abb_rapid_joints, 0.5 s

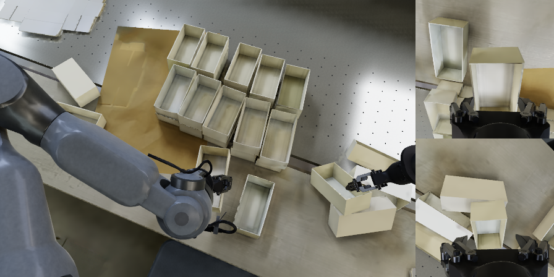R joints 81 66 -147 93 -63 36 33, 494 -247 171, 6 20 -98, -61 78 12, 89. L joints 134 50 -94 -137 31 25 78, 376 109 161, 51 2 -86, -20 98 -9, 77. Camera 115 7 967, 39 16 -90, 38 -92 0
T_ROB_R: MoveAbsJ [80.6,66.0,-146.6,92.8,-63.1,35.6,32.9], vmax, fine, tool0;
T_ROB_R: g_MoveTo 89.1;
T_ROB_L: MoveAbsJ [134.4,50.4,-94.0,-137.4,30.5,24.9,77.6], vmax, fine, tool0;
T_ROB_L: g_MoveTo 76.8;

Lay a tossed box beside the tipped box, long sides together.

T_ROB_R: MoveAbsJ [80.8,68.7,-149.3,92.9,-61.1,33.1,34.6], vmax, fine, tool0;
T_ROB_R: g_MoveTo 89.4;
T_ROB_L: MoveAbsJ [138.9,64.8,-85.5,-130.6,35.4,27.6,73.4], vmax, fine, tool0;
T_ROB_L: g_MoveTo 73.1;
